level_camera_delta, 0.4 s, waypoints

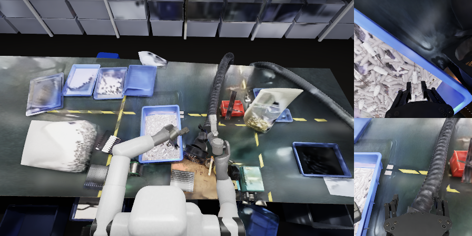R 203 1014 490, -10 58 81, 99 0 12, 72. L -15 1160 381, 3 100 3, 69 0 -73, 22. Camera 1234, 0 88 47, 100 0 0

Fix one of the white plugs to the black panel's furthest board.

L496543496505503494499
